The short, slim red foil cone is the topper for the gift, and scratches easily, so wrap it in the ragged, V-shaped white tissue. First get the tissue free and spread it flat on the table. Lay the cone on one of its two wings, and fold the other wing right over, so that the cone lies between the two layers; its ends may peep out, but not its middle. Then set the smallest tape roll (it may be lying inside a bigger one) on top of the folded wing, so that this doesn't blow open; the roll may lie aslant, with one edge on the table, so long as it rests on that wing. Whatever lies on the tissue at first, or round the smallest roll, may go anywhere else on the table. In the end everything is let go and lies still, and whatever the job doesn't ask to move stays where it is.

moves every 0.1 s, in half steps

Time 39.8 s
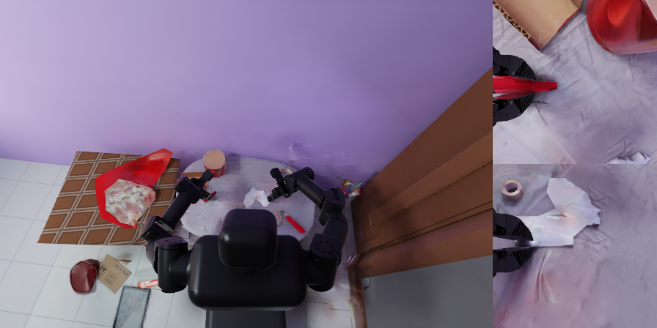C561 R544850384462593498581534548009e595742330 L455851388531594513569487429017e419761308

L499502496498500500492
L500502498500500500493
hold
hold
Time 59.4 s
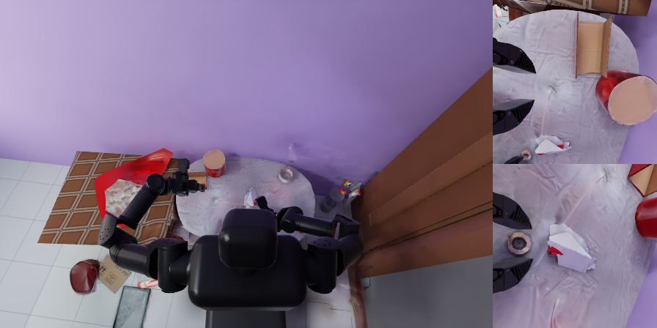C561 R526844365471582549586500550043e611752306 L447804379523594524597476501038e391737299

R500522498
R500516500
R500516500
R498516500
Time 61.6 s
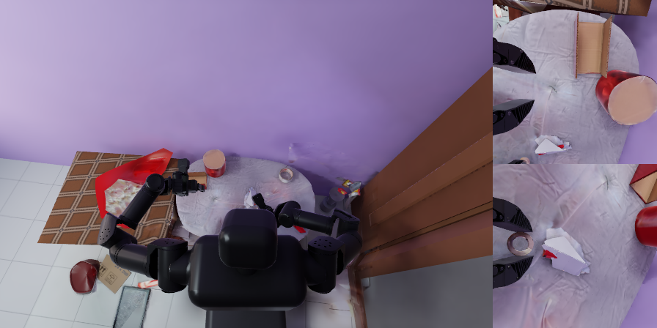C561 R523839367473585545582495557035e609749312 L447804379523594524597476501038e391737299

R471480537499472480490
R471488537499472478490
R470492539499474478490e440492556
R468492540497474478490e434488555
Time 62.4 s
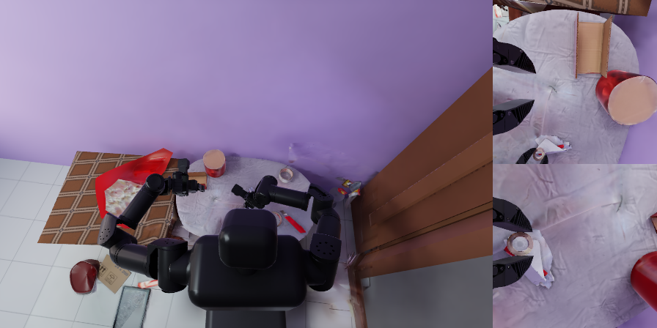C561 R512839378486594531548479585035e584743334 L447804379523594524597476501038e391737299

R487522518499476478490
R490522516499480482490
R497524509500484486490
R499510506501492492490
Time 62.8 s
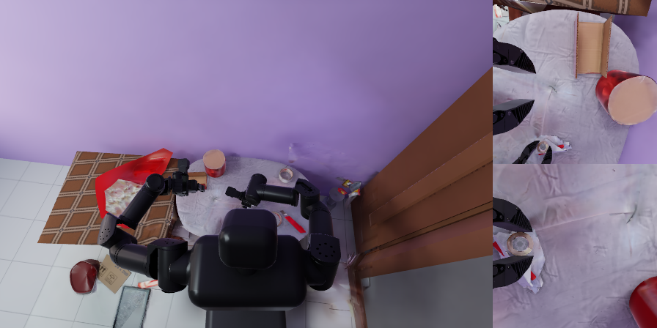C561 R510843380493596529534475591035e573740338 L447804379523594524597476501038e391737299

R501508504499496496490
R499510506499494496490
R497512507501494496490
R499508504e489508496
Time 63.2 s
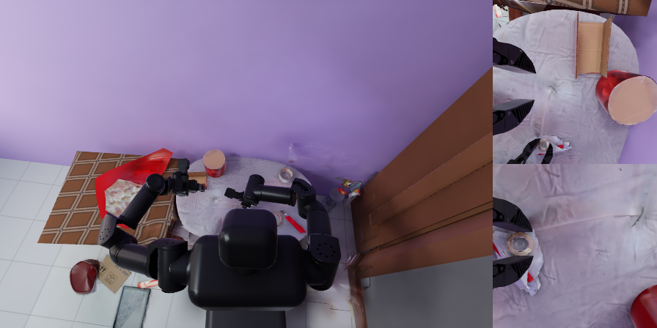C561 R510846380495596528530474592035e571740338 L447804379523594524597476501038e391737299

R501508504
R500512498
R500510500
R498506498
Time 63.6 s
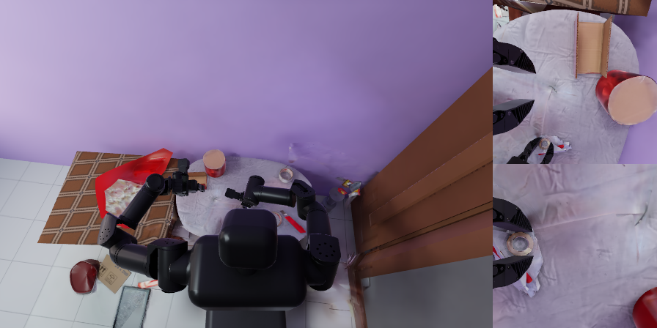C561 R510847381495596529530474592035e570741337 L447804379523594524597476501038e391737299

hold
hold
hold
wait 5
R500500500500498500514
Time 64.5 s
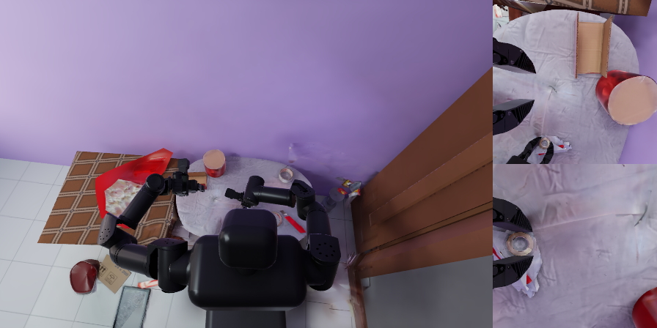C561 R510848381495596528530474592035e570741337 L447804379523594524597476501038e391737299

R500500500500500500512
R500498500500500498510
hold
hold
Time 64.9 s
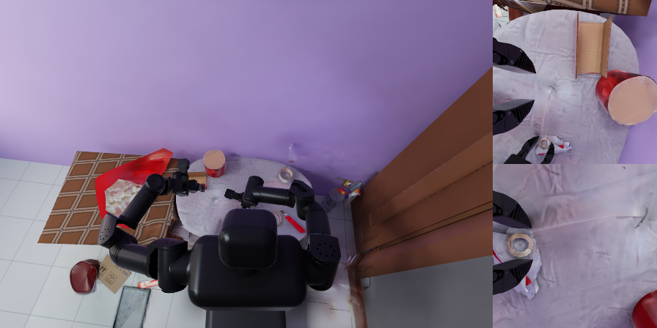C561 R510848380495596528529474592045e570742337 L447804379523594524597476501038e391737299

R503498504
hold
hold
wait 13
R499488496
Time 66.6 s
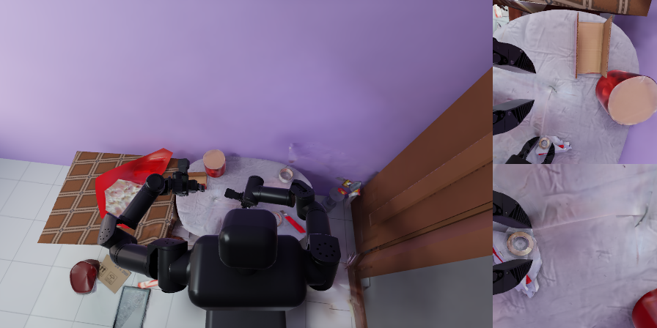C561 R510847380496596528530474592045e571741337 L447804379523594524597476501038e391737299

R501476492
R508456489499502506500
R518442483498504511500
R541446488495508517500
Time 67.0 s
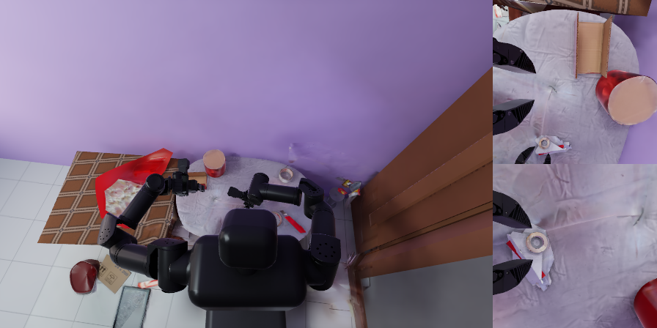C561 R514839378492596526533478592045e580739337 L447804379523594524597476501038e391737299

R547456489494510525500
R542476495497510519500
R537476490495508519500
R536474484493508521500
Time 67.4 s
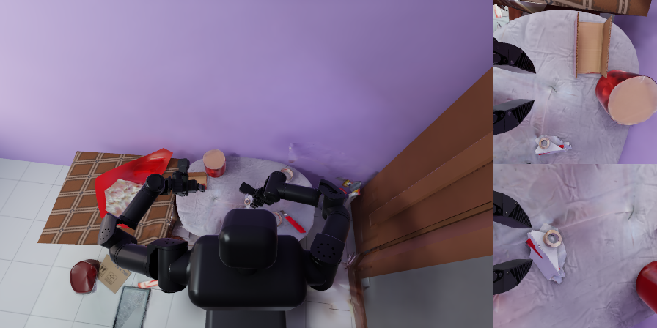C561 R523833377480595524543487589045e597736333 L447804379523594524597476501038e391737299

R545480493494510515500e569496463
R527482490496508515500e551500466
R523484490496506515500
R525488492496506511500
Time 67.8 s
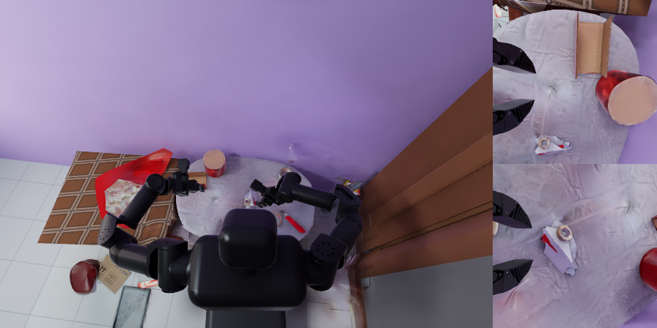C561 R530829376472594522549494587045e608734327 L447804379523594524597476501038e391737299

R517490493497504509500
R511492492497502509500
R511494494499502506500
R510494496499502504500
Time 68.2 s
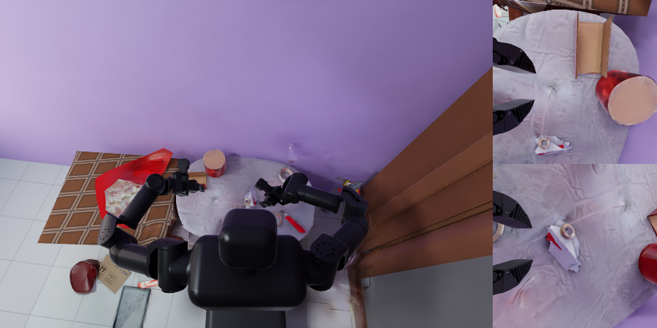C561 R534827375468592521551498586045e613732324 L447804379523594524597476501038e391737299

R509494494499502504500
R509494494499502506500
R507496495
R501498496
